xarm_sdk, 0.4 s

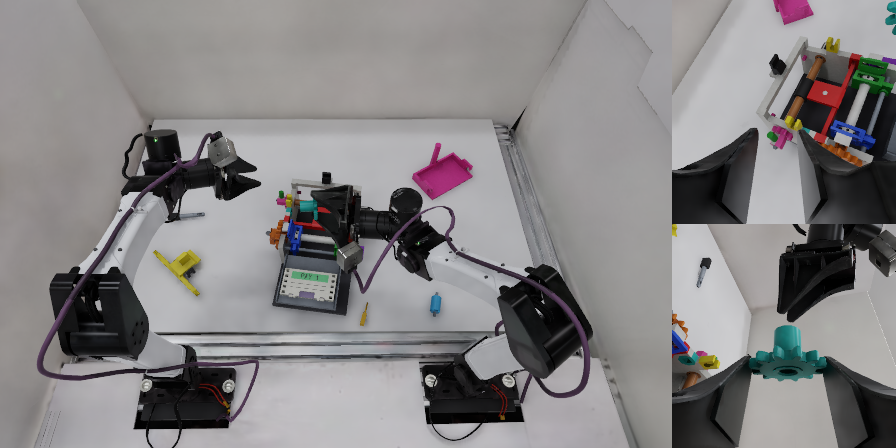R 292 20 264, 11 99 -2, 16 0 99, 56. L 384 157 257, 36 -90 -24, -93 -31 -20, 34. Camera -170 -14 946, 53 -1 -85, -1 -100 0
right.set_servo_cartesian([291.9, 19.5, 263.8, 91.2, -9.3, 173.7])
right.set_gripper_position(503)
left.set_servo_cartesian([384.3, 157.1, 257.2, -139.3, -71.8, -110.5])
left.set_gripper_position(306)

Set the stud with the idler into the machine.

right.set_servo_cartesian([308.4, 15.4, 243.0, 94.3, -15.1, 170.0])
right.set_gripper_position(133)
left.set_servo_cartesian([427.4, 204.1, 233.0, -146.8, -63.9, -97.7])
left.set_gripper_position(307)
